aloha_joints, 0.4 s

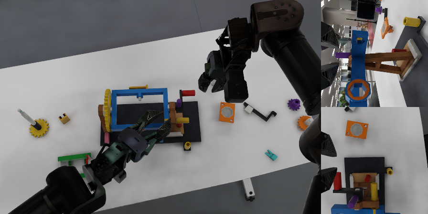R joints -91 -37 91 -47 9 -72 72, 524 -244 208, -2 14 -99, 13 98 14, 20. L joints -38 39 -64 -115 -127 -21 -13, 469 -100 191, 57 -76 -31, 79 62 -5, 27. Camera 149 -28 1099, 36 -7 -93, -18 -98 0
[-0.666, 0.681, -1.112, -2.010, -2.210, -0.369, -0.229, 0.28, -1.588, -0.639, 1.590, -0.815, 0.149, -1.263, 1.256, 0.21]

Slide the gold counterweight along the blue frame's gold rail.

[-0.666, 0.679, -1.108, -2.014, -2.211, -0.362, -0.231, 0.29, -1.588, -0.639, 1.590, -0.815, 0.149, -1.263, 1.256, 0.22]
